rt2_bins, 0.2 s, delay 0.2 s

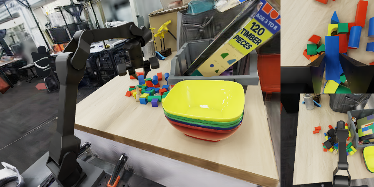R 467 -36 80, 31 21 -93, 54 -84 -2, 25. Camera -112 -412 353, 73 51 -46, 46 -86 -21

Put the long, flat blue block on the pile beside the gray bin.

0 127 125 125 128 128 128 210
